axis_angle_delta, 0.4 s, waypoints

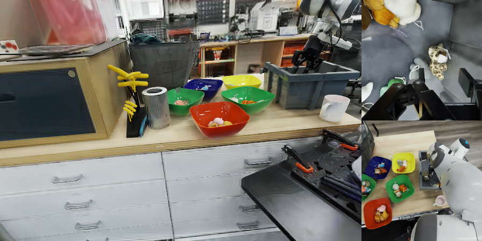R 478 -285 137, 13 32 -94, 35 87 34, 50. Camera -98 578 398, 82 -33 -47, -41 -91 -7

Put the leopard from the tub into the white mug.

position: 0.1 1.5 -2.7; rotation: 0.51 -0.12 -0.85 5.2; gripper: 5.0
